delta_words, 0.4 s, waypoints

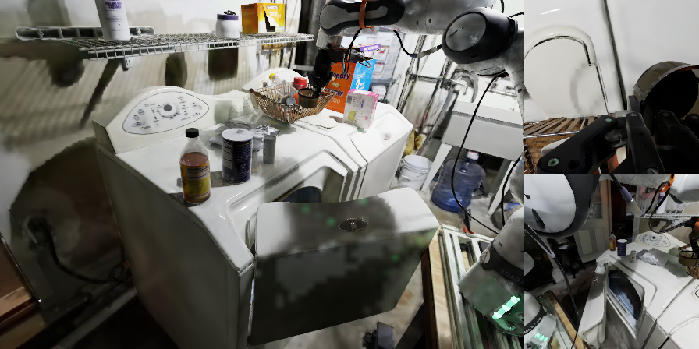R 232 274 1082, -6 100 4, -80 -2 -60, 6. Camera 427, 3 52 85, 100 -7 0

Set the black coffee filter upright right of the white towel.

R left 22 down 67 near 38 tipnear 5 cw 2 tipleft 1 close 6
